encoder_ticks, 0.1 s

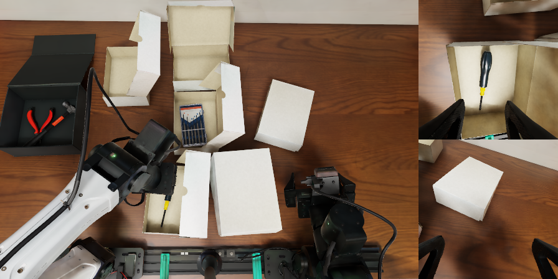R joints 5 1 10 -38 9 -12, 203 -261 137, 88 -8 -48, 7 -95 29, 90. L joints -34 73 51 -58 6 -30, 188 110 119, 8 -17 -98, -10 -98 17, 40. Camera 66 13 790, 33 -3 -94, 1 -100 3
2108,2057,2164,1620,2151,1911,90,1662,2883,2623,1386,2122,1709,40

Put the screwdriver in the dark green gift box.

2108,2057,2164,1620,2151,1911,90,1646,2888,2578,1424,2102,1649,40
